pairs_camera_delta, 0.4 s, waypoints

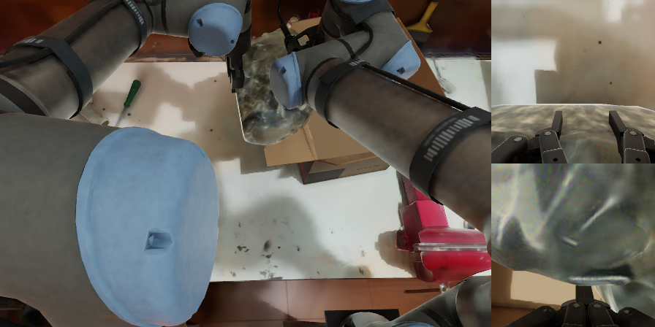R 172 -205 771, -1 23 97, -39 -90 21, 1. L -29 -203 777, -2 44 90, -18 -89 43, 45. Camera 908, 2 -44 -90

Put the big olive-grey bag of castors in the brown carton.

R: position x=+17 y=-6 z=-2 rotation rx=+0.3 ry=-0.7 rz=-0.1 grip=-1 | L: position x=+29 y=-5 z=-1 rotation rx=+0.3 ry=+0.7 rz=+0.0 grip=+1
